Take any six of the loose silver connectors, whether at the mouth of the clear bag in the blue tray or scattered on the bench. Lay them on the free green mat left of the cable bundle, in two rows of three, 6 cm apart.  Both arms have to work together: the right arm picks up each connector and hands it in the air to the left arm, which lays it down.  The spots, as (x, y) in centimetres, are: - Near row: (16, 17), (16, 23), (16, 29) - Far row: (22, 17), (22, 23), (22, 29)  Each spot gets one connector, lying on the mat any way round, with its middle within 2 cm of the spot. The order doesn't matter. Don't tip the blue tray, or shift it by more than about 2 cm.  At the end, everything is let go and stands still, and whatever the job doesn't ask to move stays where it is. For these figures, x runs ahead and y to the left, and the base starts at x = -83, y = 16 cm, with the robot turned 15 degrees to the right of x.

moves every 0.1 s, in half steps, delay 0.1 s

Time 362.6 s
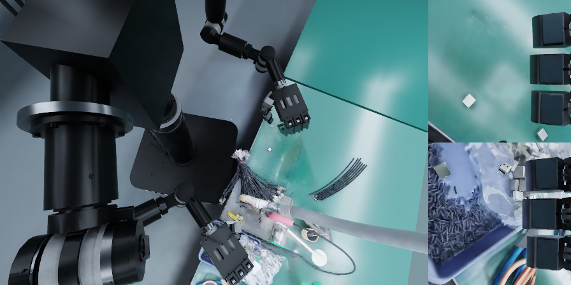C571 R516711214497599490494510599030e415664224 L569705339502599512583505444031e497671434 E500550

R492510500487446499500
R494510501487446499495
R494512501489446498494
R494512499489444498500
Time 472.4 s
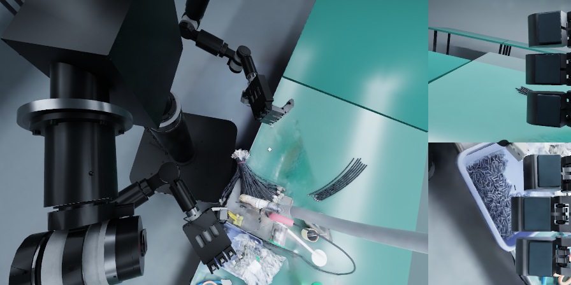C571 R504697234493599512506489599011e408663238 L569695350591538514536440429026e471670439 E500550

R526456607498442500500 L483494469505510444500
R529458608500440500500 L490494471507510443500
R531462608502442500500 L499492474506510442500
R535464607502442498500 L503492475506510442500
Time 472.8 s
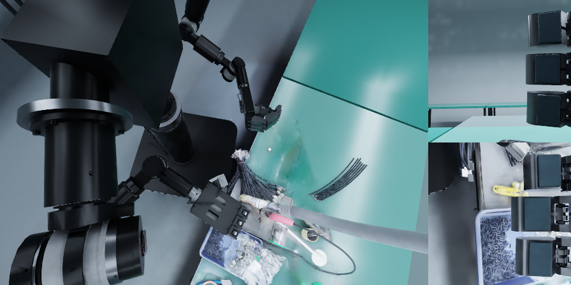C571 R510688258488599506463490592011e408663234 L566693343599492507500435424026e472669436 E500550

R551472606502444498500 L503490475506510440500
R567482605502446500500 L505490474506510440500
R578486600502454500500 L505492474506510442500
R585488597502464500500 L507492474506510442500
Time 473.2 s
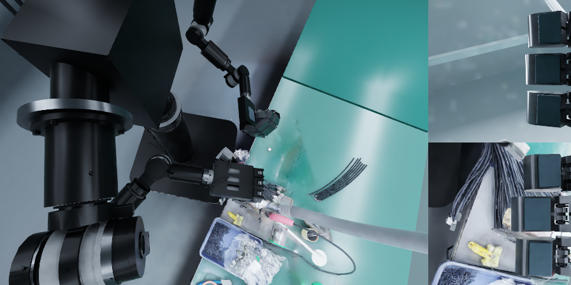C571 R522683280487599501429490570011e416666234 L566690338585447499466447422026e483671432 E500550

R593490585502484500500 L507490474506510440500
R599492575504500499500 L507488476508510439500
R603492573502506500500 L507490474507510443500
R603490571502508500500 L506492472505510446500e572482465
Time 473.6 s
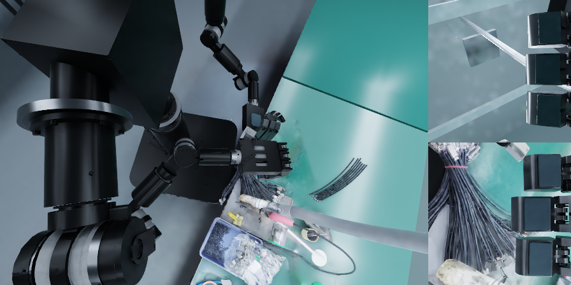C571 R542682298487599500422490562011e435670249 L567688332550414489440474424026e498670427 E500550

R594492568502508498500 L502498461503506467500
R587494566500508498500 L496506450501502487500
R565502556498508500500 L490504451
R544506552500508500500 L491504457
